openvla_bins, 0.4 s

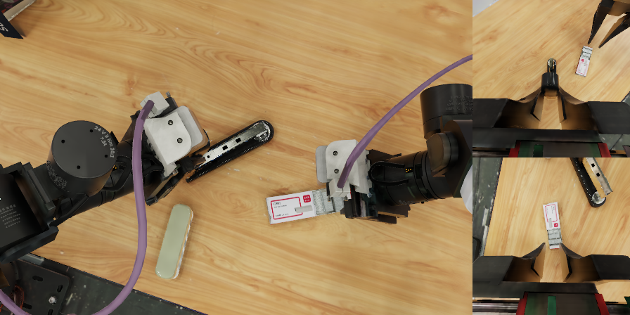R 150 55 698, -67 21 71, -2 -96 27, 30. L -55 -9 651, 77 -32 55, 47 87 -16, 28. Camera 759, 0 -17 -99

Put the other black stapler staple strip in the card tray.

142 126 129 120 151 178 73 144 120 135 102 76 136 49
